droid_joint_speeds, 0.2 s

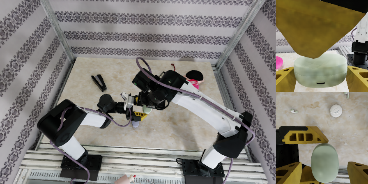R joints 57 98 107 -82 10 60, 217 -19 261, 31 15 -94, -5 -98 -17, 56. L joints -30 94 27 78 59 -9, 214 -6 219, -4 -100 9, -100 4 -1, 58. Camera -122 17 837, 57 2 -82, 5 -100 1

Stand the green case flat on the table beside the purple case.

[0.03, -0.04, -0.11, 0.08, 0.01, 0.03, 0.39, 0.00, 0.00, 0.00, 0.00, 0.00, 0.00, 0.45]
